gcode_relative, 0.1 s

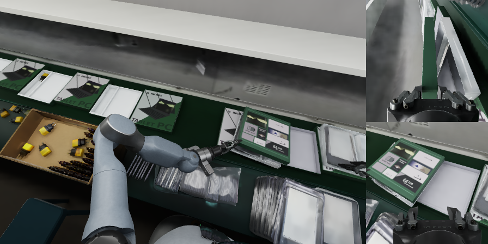R 478 -472 285, 41 36 -84, 45 -88 -15, 59. L 538 -98 127, 64 -75 -15, -9 12 -99, 30. Camera 105 75 932, 50 15 -85, 28 -96 0

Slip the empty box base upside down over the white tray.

T1 G91 G1 X0.0 Y0.0 Z0.0 A0.0 B0.0 C0.0 S60.1
T2 G91 G1 X0.7 Y2.8 Z1.4 A0.0 B0.0 C0.0 S17.2
